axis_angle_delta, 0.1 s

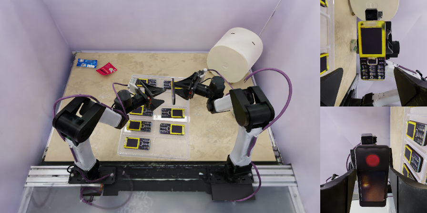R 387 -75 150, 44 90 -5, -7 -2 -100, 55. L 340 -1 149, 59 -80 -8, 6 -6 100, 86. Camera -111 11 859, 48 -1 -88, 0 -100 1

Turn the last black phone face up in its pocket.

right position: 0.5 0.0 1.8; rotation: 0.35 -0.79 -0.50 3.1; gripper: 4.2
left position: 0.7 -0.5 1.9; rotation: -0.69 -0.58 0.44 3.4; gripper: 8.7
